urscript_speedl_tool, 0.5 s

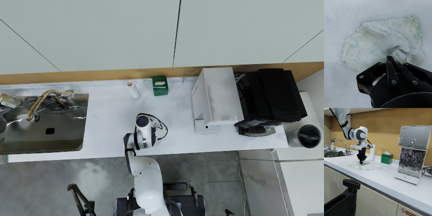R -106 1105 162, 0 100 -2, -100 0 -6, 0. Camera 1140, 0 95 30, 100 0 0

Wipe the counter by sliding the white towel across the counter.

speedl(in_tool([0.001, 0.001, 0.024, 0.00, 0.00, 0.00]), a=5)
rq_move(254)
